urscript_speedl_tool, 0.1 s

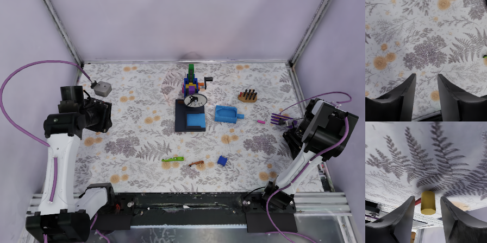R 486 940 389, -10 96 -25, 91 19 37, 37. L -275 722 430, 22 74 63, 95 0 -32, 30. Camera 958, 0 86 51, 100 0 0

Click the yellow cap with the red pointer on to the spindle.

speedl(in_tool([0.000, 0.000, 0.000, 0.00, 0.00, 0.00]), a=5) # right
rq_move(147) # right
speedl(in_tool([0.000, 0.000, 0.000, 0.00, 0.00, 0.00]), a=5) # left
rq_move(167) # left
